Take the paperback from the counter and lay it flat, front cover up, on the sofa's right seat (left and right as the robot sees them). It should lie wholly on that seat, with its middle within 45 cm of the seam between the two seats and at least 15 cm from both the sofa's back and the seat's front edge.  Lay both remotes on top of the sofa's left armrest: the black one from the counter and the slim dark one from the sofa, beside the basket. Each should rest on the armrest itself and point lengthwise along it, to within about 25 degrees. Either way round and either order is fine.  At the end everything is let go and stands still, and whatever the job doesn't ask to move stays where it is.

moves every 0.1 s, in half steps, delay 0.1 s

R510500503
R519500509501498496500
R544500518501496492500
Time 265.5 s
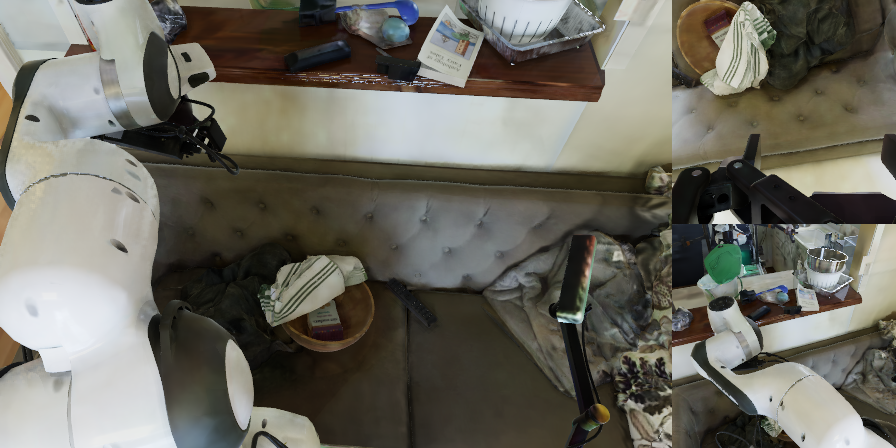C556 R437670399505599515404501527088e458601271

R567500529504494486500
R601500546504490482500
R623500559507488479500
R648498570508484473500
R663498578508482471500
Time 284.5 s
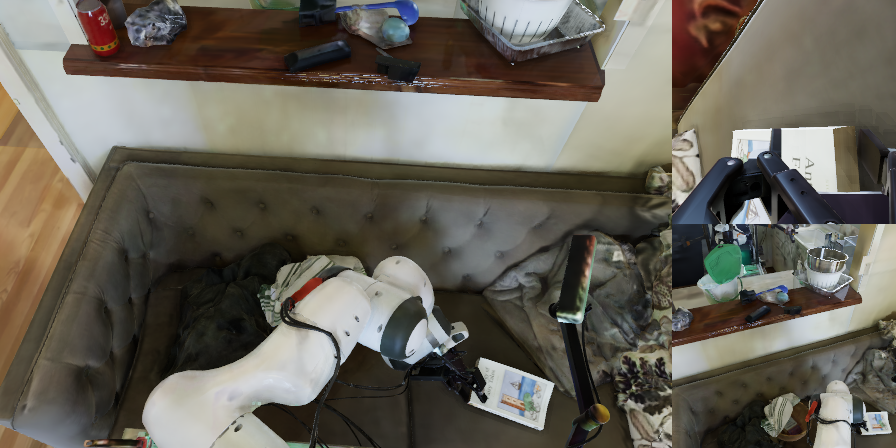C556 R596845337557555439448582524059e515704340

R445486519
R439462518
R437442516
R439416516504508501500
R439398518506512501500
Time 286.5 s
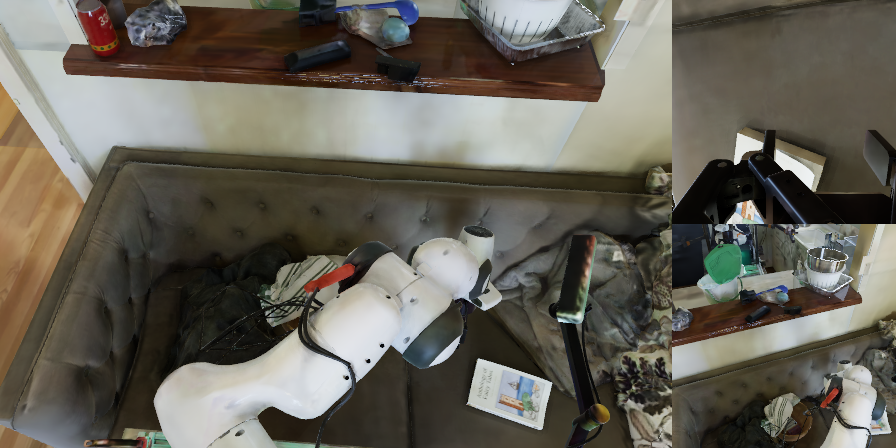C556 R581825374494593464519537591069e526682332

R494510588548576500500
R491512584544572500500
R486514579542570502500
R474526571534556500500
R465536568526544501500
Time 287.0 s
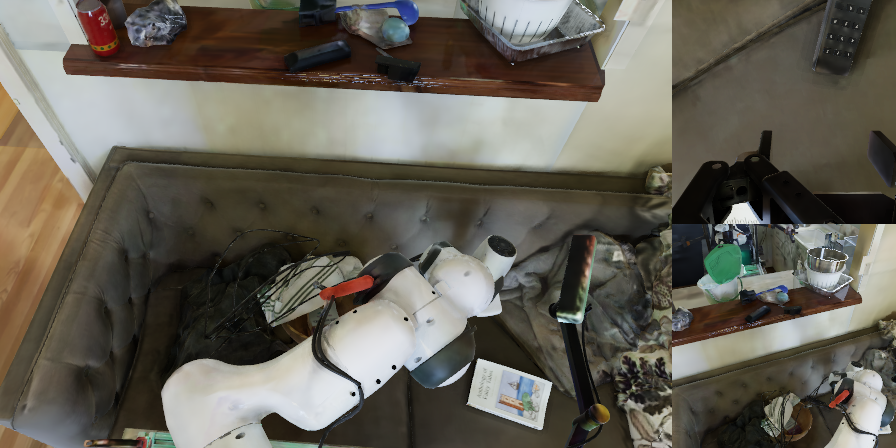C556 R581826389485599495557512582072e531683326

R458546559516528500500
R457554553510518501500
R466546544506512501500
R479538538504510499500
R492524531504508497500
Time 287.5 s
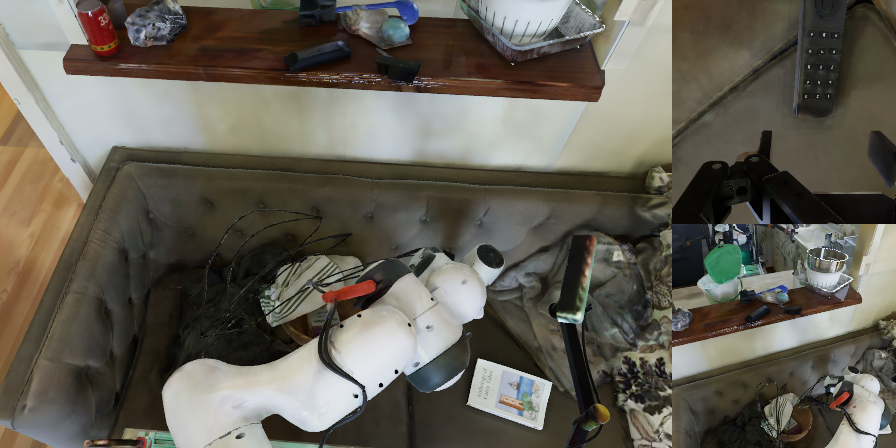C556 R574834396484599504566508574072e531688326

R499514524504508497500
R502508518504506499500
R502504516504506499500
R500504514502506498500e493506509
R498504514502506498500
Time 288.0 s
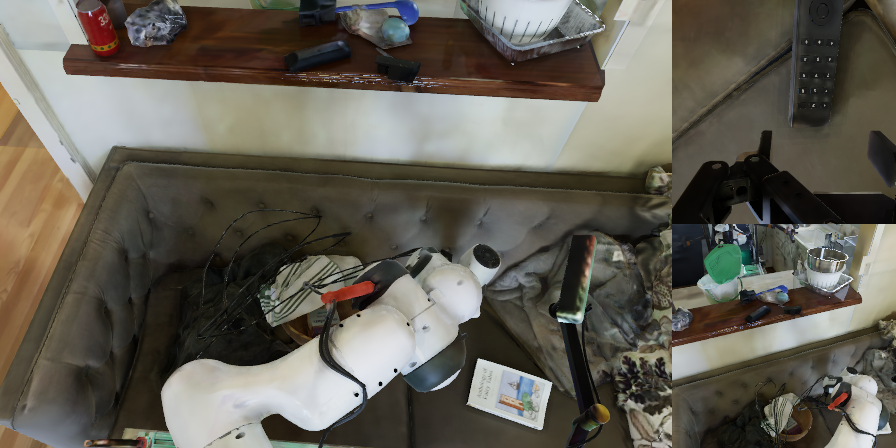C556 R574835398484599505567507574072e530690327

R498506512
R501506506
R502504500
R504502499
R504500499
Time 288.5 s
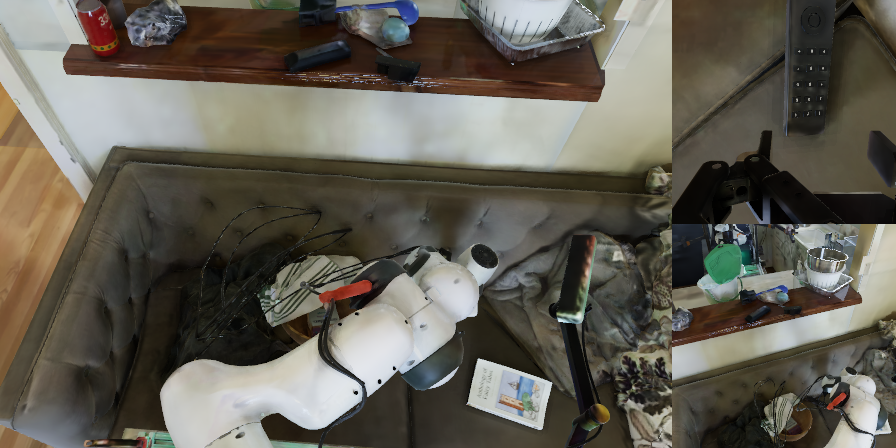C556 R573836400485599507569506573072e529691328

hold
hold
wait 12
R496506499
R494512499
R490530503500502500500
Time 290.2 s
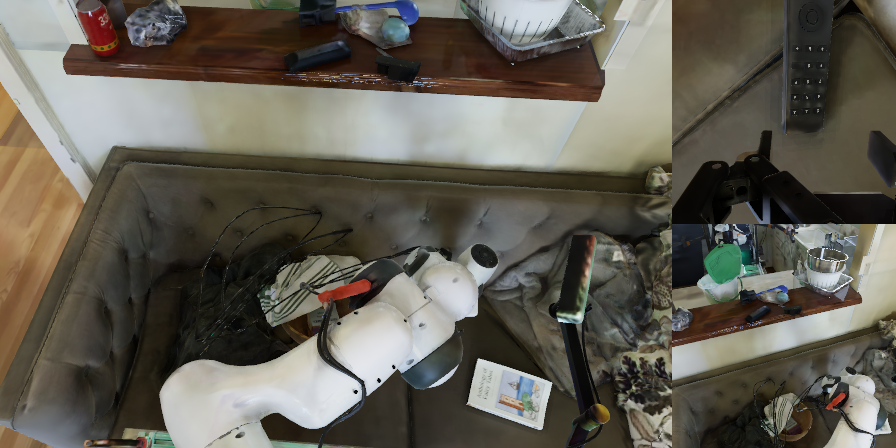C556 R574836399485599506569506572072e528692329

R487544506
R487554510
R490558513502504498500
R496552514
R502546514
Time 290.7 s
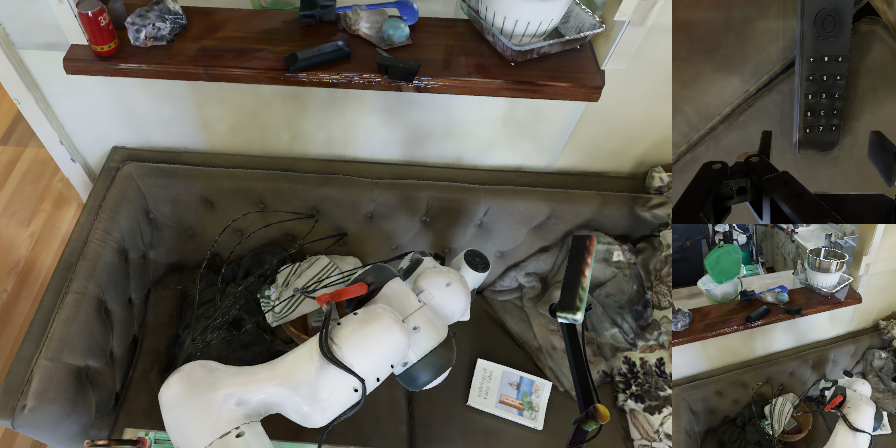C556 R570844399484599506569507572072e527697329

R506540513
R509538511
R507536511
R505534509
R505528507
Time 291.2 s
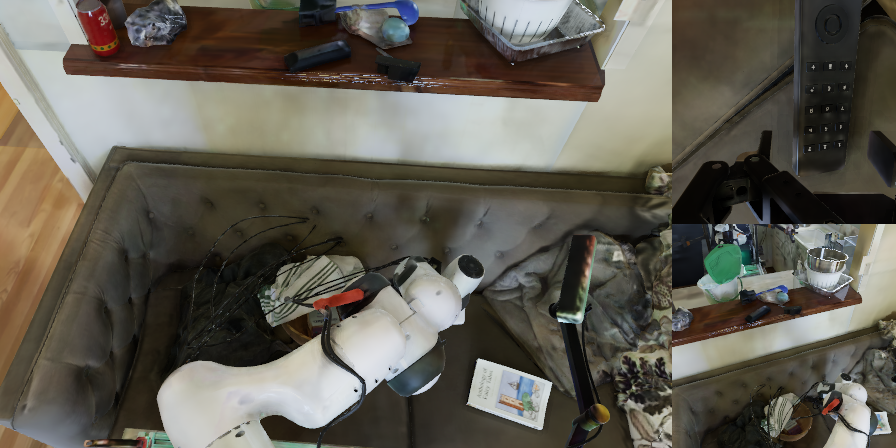C556 R569851401485599507570506571072e524706330

R505522507e477534507
R505514505500500500460e483524508
R505506505500498500460
R504502503500496500460
R504500499500496502460
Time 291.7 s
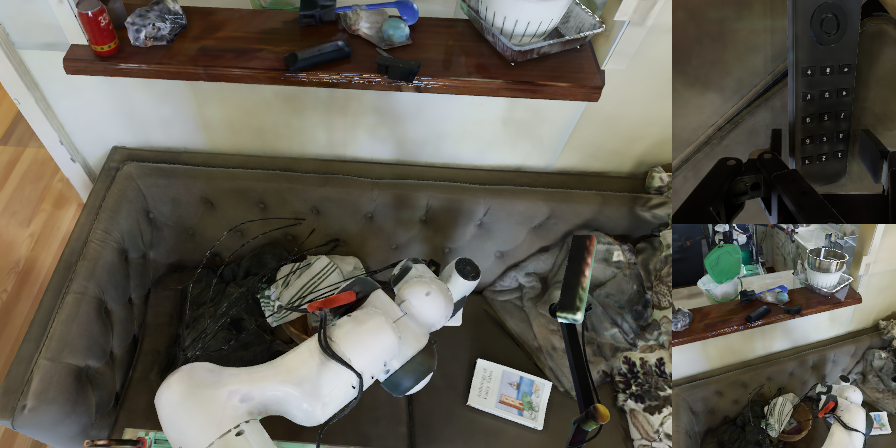C556 R569854402486599507572505570054e521710331

R504500497500496502460
R499504494500496502460
R501502496500496502460
R501502496500498502460
R501502496
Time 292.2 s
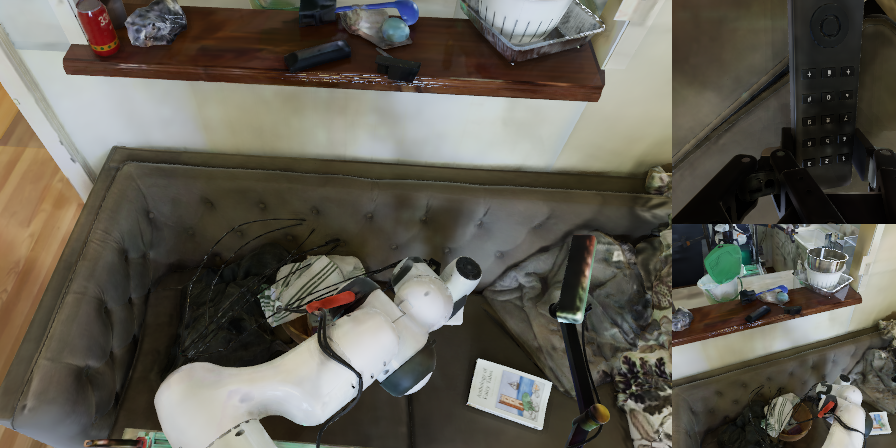C556 R570854402486599507571505571045e521711331

R501502496
R501502496
R501502496
R501502496
R501502496
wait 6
R501496496
R501490496
R501474494
R501458494
R493428491
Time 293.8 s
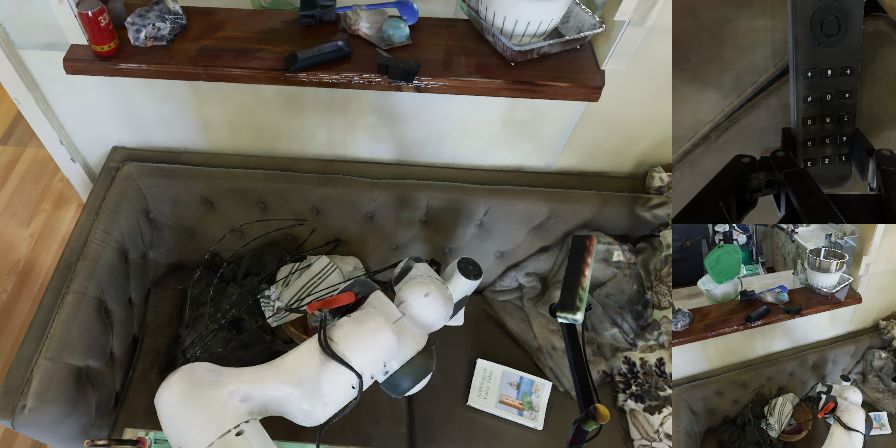C556 R570854402485599507571505571045e521710330

R489398491
R477362489
R463336487
R437314486e509264511
R418302481e491254507
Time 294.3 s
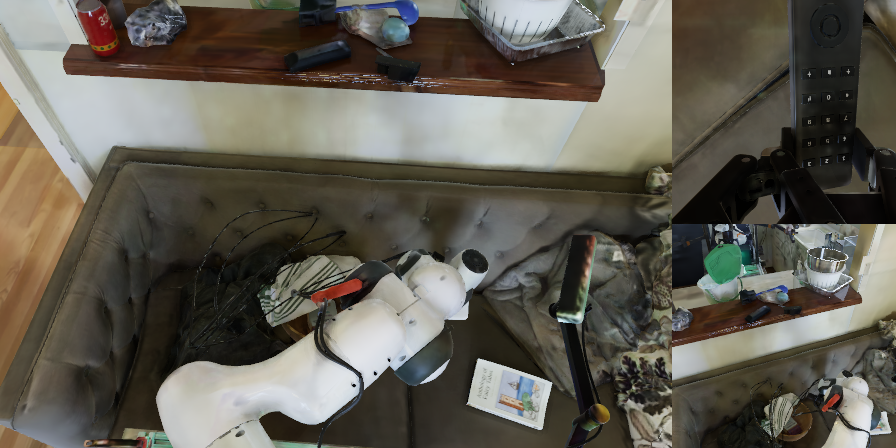C556 R569840401485599508570505571045e525693331

R398302477498498498490
R387304469499494496490
R369316467499484492490
R357328465499478492490
R341344467500466488490
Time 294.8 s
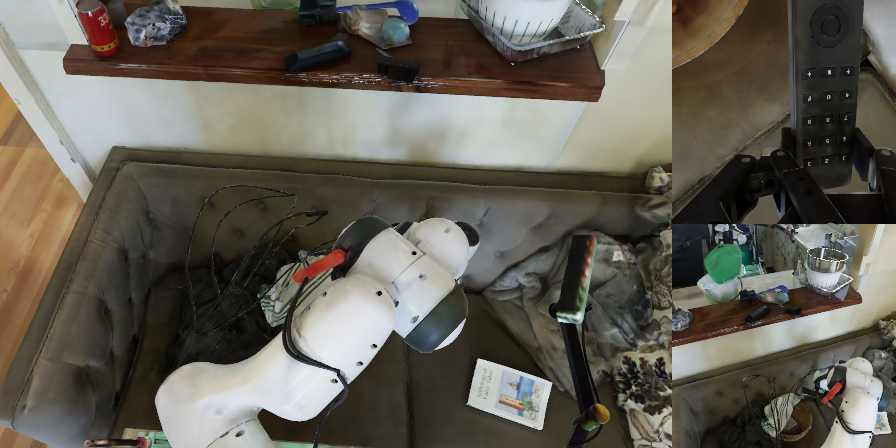C556 R554812400483598506565506575045e522661332

R333356468500458486490
R325366469502448482490
R320372470504442482490
R320376470504438482490
R324378471506436483490
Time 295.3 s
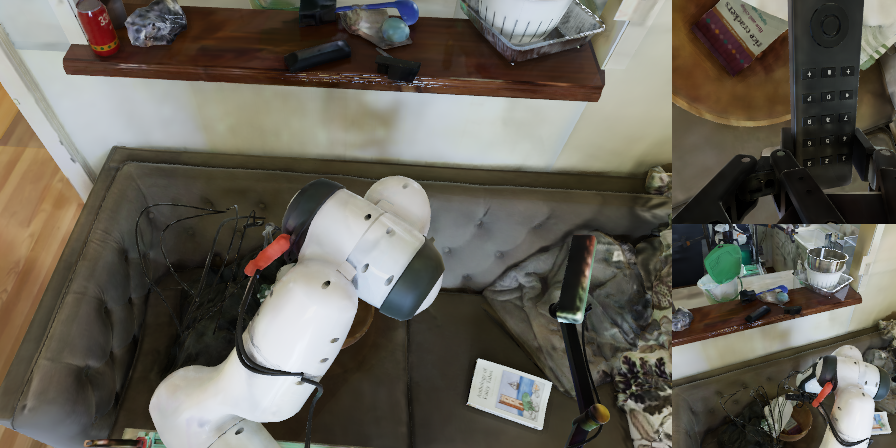C556 R524792398487599501541505591045e508636331

R328378471506436483490
R332378474509436481490e366386444
R333384480508436483490e371400441
R332390488510434485490
R331404500512434487490
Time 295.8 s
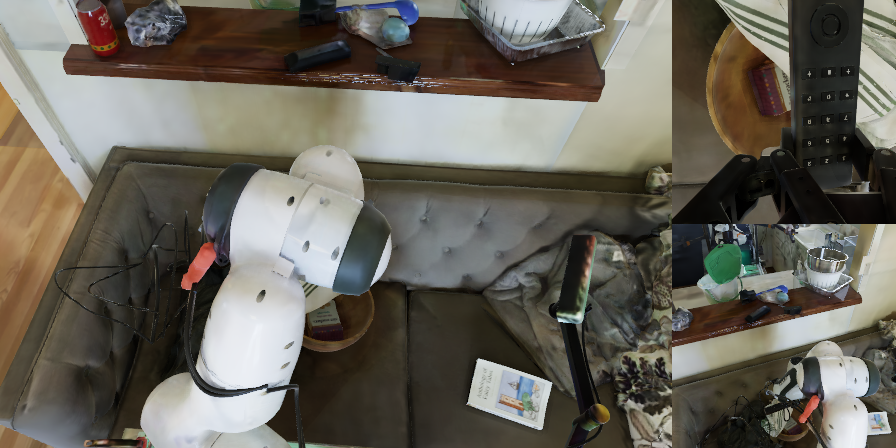C556 R491776397493600498502503600045e489621327

R334414506511436489490
R336430519511436493490
R335442531510436497490
R335452545512436500490
R333460557512436502490
